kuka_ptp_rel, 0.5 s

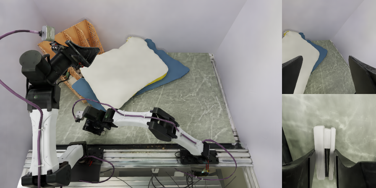R joints 74 142 115 -27 -5 -5, 150 264 25, 8 59 -80, 99 -15 -2, 34. L joints 5 58 81 -15 37 -35, 287 213 505, 84 -53 12, -51 -70 50, 91. Camera -182 40 963, 52 -3 -85, -1 -100 4

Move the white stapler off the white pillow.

R: PTP_REL {A1 0.02, A2 0.65, A3 -0.33, A4 0.88, A5 0.14, A6 0.05}
R: GRIP(0.0)
